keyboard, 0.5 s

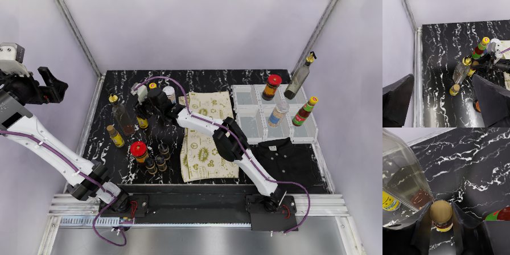R -257 809 583, -85 33 42, 44 1 90, 29. L -425 476 440, 9 30 95, 100 -1 -9, 86. Camera 951, -1 86 51, 100 1 0

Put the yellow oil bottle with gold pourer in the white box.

R> d21 r43 s14 k1 l1 x29
